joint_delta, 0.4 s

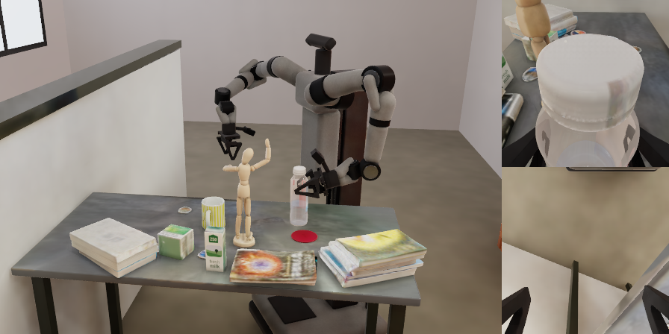R joints -30 78 -39 -136 -36 -46 -73, 304 -174 135, 0 3 -100, -1 100 3, 89. L joints -12 117 -83 -122 44 -67 5, 233 335 171, 89 -36 -29, -38 -93 -1, 56. Camera 921 1758 819, -32 -88 -34, -94 35 0

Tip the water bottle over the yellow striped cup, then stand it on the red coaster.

L531450498576518447509459
